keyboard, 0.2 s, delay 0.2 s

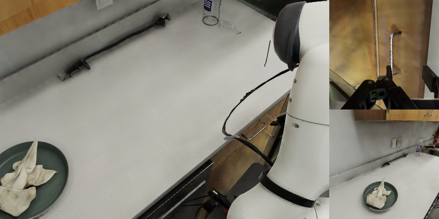R 384 948 669, -49 71 50, -46 -70 54, 50. Camera 1113, 0 78 63, 100 0 0

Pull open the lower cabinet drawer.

-
